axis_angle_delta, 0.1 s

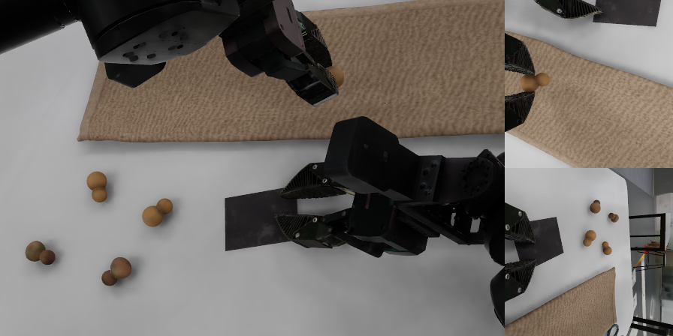R 395 88 9, 12 90 -41, 99 -14 0, 20. L 523 44 53, 14 -13 -98, 94 34 9, 22. Camera 149 -211 710, 35 41 -84, 14 -91 -39

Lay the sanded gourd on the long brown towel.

right position: -0.4 -0.3 -1.0; rotation: -0.77 0.62 -0.17 1.4; gripper: 1.9
left position: 0.1 0.0 -1.1; rotation: 0.21 -0.98 0.02 0.5; gripper: 0.0
